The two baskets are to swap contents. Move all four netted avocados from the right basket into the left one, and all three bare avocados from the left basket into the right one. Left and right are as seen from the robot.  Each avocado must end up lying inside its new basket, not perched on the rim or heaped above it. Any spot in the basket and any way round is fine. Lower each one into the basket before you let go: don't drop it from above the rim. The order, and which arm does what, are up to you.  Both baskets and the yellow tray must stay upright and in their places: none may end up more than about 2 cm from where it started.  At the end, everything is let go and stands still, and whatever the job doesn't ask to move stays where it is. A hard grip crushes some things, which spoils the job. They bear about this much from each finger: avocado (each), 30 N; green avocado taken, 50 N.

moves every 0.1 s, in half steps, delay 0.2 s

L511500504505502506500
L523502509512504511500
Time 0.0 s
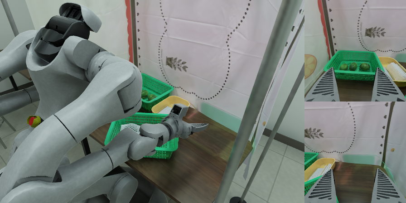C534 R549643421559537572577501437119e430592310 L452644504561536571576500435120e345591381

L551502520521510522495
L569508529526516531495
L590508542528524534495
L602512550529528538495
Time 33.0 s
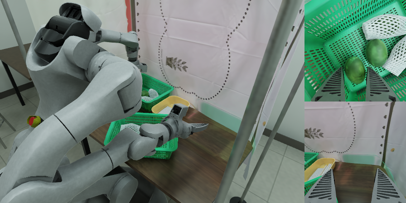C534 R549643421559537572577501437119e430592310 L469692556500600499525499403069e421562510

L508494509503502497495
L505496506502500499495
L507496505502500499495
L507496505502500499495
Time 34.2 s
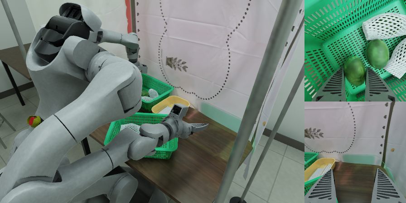C534 R549643421559537572577501437119e430592310 L470693557500600500525500403065e423562509

L499470498
L497440500
L497418500
L500392494500502500500
L499378490502504499500
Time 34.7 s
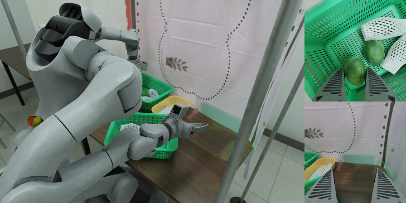C534 R549643421559537572577501437119e430592310 L470685556500600500525500403065e421558510

L502392465502512499500
L501414442502518499500e454432495
L500452438500516500500e468450493
L503470461502512499500
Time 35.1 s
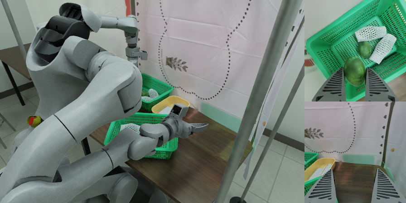C534 R549643421559537572577501437119e430592310 L470666551500600500518500402065e414546510

L499490477500508500500
L495498488
L498500494
hold
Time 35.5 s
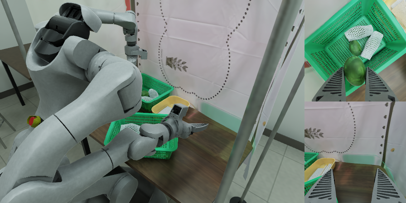C534 R549643421559537572577501437119e430592310 L470661544500600500510500401065e409540509

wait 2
L499500477
L501500457499500498500
L502496431497502497500
L501496411496504495500
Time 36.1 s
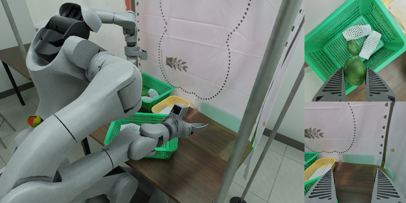C534 R549643421559537572577501437119e430592310 L471661540501600500510500401065e409540509

L500496398496506495500
L499498393497506497500
L500500382496506495500
L504502374498506494500e485474492
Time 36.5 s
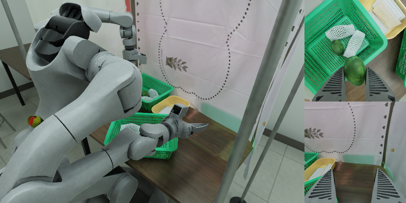C534 R549643421559537572577501437119e430592310 L471661521503600497508496400065e403537508

L506502370496506493500e494466490
L517490374498508491500
L517492371498508491500
L510498366496508493500
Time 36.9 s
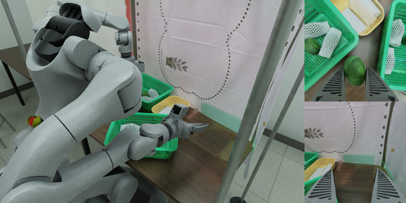C534 R549643421559537572577501437119e430592310 L470662495506600493503493400065e401534507

L508500363496508493500
L505502363495506494500
L503504361495506494500
L501506358495508494500
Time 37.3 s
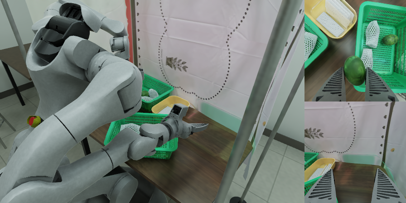C534 R549643421559537572577501437119e430592310 L473662468511599490498491400065e404532507

L498516355493508495500
L498526358495506497500
L496558380495506497500
L493584401494506500500e611564483
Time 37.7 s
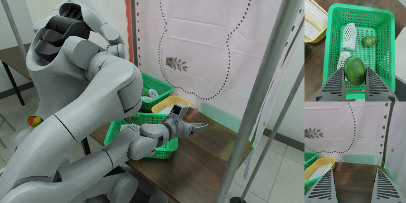C534 R549643421559537572577501437119e430592310 L474663445515598488494489401064e414533506

L490594435e591562481
L499590464
L499576483
L495564488
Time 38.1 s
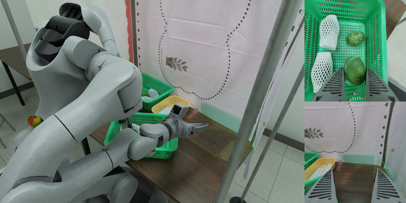C534 R549643421559537572577501437119e430592310 L474679427516598485490487401064e435545504

L496546493e528516487
L498532494e528500484
L507514499500500497514
L507506502500500497512
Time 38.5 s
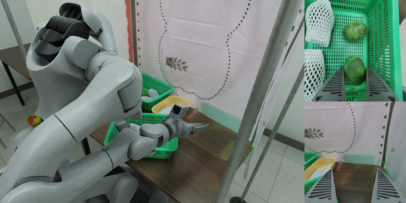C534 R549643421559537572577501437119e430592310 L473690424515598484491486401064e440553502

L503502500499500498507e510490494
Le512488493
L505498503
hold
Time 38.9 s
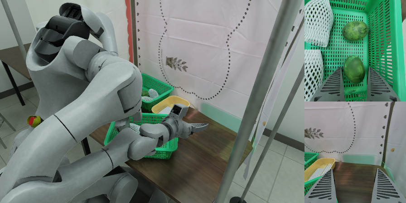C534 R549643421559537572577501437119e430592310 L473692424516597484490485402075e442552501

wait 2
L500486500
L497472500
L501446504503500500500
L503428510e488418489
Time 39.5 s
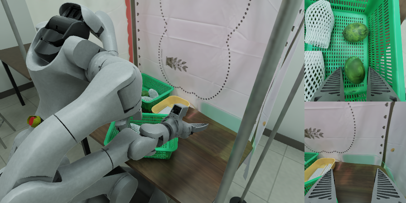C534 R549643421559537572577501437119e430592310 L474691425516597484490486402075e443551501

L538430533507504499500e493406480
L575440555509504498500
L598464569512504498508
L603484573514504498508
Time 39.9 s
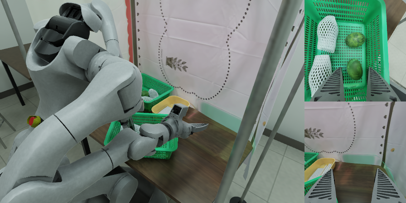C534 R549643421559537572577501437119e430592310 L478677428516598486489488401075e441537498

L601494567513506500505
L596494561511506501500
L571494547508504501500
L550496531507502499500e518506490
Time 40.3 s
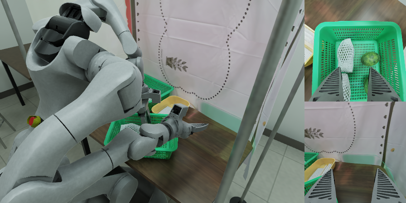C534 R549643421559537572577501437119e430592310 L499674441517598494485496401083e446530493

L523500515e507510499
L504504505
L496504501
hold
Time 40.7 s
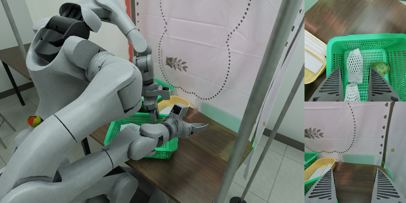C534 R549643421559537572577501437119e430592310 L508672447518598497484500401083e449530490

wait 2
L502520499
L506536498498498501500
L508556494
L512570493
L508568491
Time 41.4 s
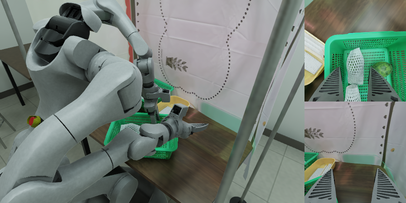C534 R549643421559537572577501437119e430592310 L508677447517598498485500401083e451533490

L505558491e515556503
L504540492500498500495e509544505
L501530492500498500495
L502516493499500498495
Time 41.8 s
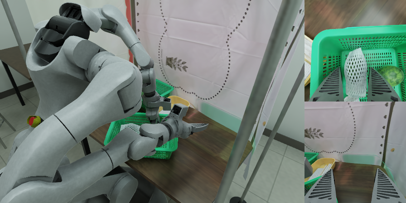C534 R549643421559537572577501437119e430592310 L510688447518598498485500401083e455542490

L503506497499500498495
L502500499498500501495
L502500499498500501495
L500500497500500500495
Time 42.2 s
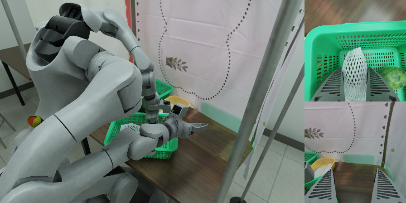C534 R549643421559537572577501437119e430592310 L510692446518598498485500401073e455546490

L500498497500500500495
L500498497500498500495
L502500499500498500495
L502500499500500500495
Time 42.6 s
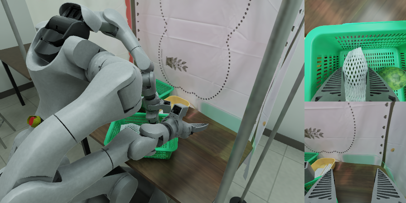C534 R549643421559537572577501437119e430592310 L510692446517598498485500401069e456546490

L502484499500500500508
L500468500
L500438503
L500418506
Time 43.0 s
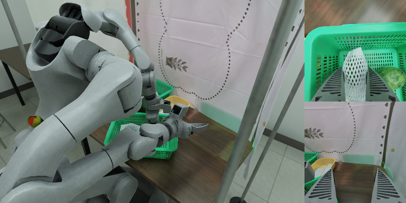C534 R549643421559537572577501437119e430592310 L510690445517598497485500401069e455544490

L500394518e458432512
L496382529502498499500e446426514
L486402561503492500500
L481424586506490500500
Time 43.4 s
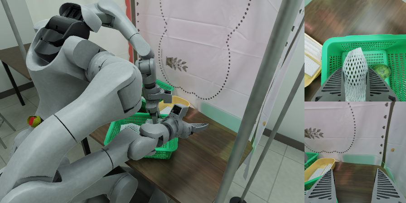C534 R549643421559537572577501437119e430592310 L510676445517598497485499401069e451535491

L483456579504490502500
L485480560503492500500
L490494532
L496496514
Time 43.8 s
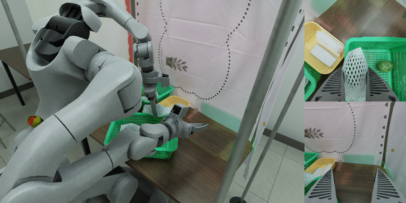C534 R549643421559537572577501437119e430592310 L507661459517599500491501400069e439525494

L500498506
L500500506
hold
hold
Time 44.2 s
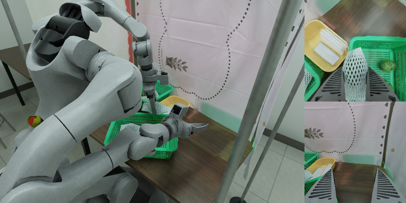C534 R549643421559537572577501437119e430592310 L506660462517599500493501400069e437524495

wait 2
L495500519500498500500
L490500537501494502500
L481498576501488502500
L475498604503484500500
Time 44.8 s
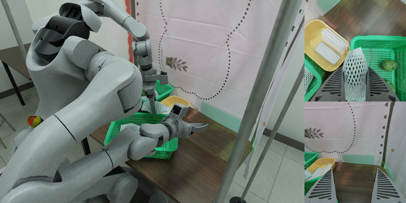C534 R549643421559537572577501437119e430592310 L505661464516599501493502400069e435524496

L471500627504482502500
L469500631504480502500
L467500635506480500500e439526530
L466500633504480499500e441530529
